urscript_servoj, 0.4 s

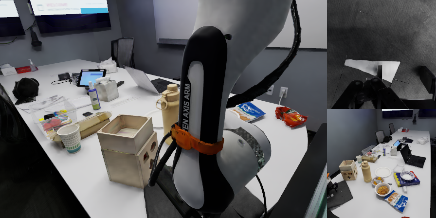R joints 55 42 0 -140 60 184 96, 291 273 10, 4 -1 -100, 98 -20 4, 59. Camera 68 550 495, 69 -59 -42, -68 -73 -9
servoj([0.9640, 0.7251, 0.0024, -2.4403, 1.0415, 3.2032, 1.6799])
rq_move(82)

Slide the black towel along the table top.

servoj([0.9750, 0.7174, -0.0044, -2.4452, 1.0410, 3.1968, 1.6850])
rq_move(81)
